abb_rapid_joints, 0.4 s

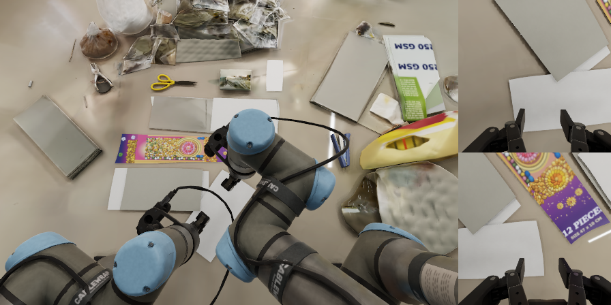R joints -37 -87 -132 -52 95 1, 315 -67 80, -6 5 -100, 78 -62 -8, 55. L joints -120 -64 -149 -55 88 -82, 153 55 81, 6 -5 -100, 78 -62 8, 56. Camera 216 -56 709, 26 3 -97, 2 -100 -3
T_ROB_R: MoveAbsJ [-36.7,-87.1,-131.8,-52.4,95.2,1.5], vmax, fine, tool0;
T_ROB_R: g_MoveTo 55.0;
T_ROB_L: MoveAbsJ [-119.7,-63.6,-148.8,-54.5,87.9,-81.7], vmax, fine, tool0;
T_ROB_L: g_MoveTo 55.7;

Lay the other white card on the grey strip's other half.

T_ROB_R: MoveAbsJ [-32.7,-91.6,-136.9,-42.6,94.8,-0.3], vmax, fine, tool0;
T_ROB_R: g_MoveTo 55.2;
T_ROB_L: MoveAbsJ [-124.9,-65.9,-156.3,-44.4,88.8,-92.3], vmax, fine, tool0;
T_ROB_L: g_MoveTo 55.2;
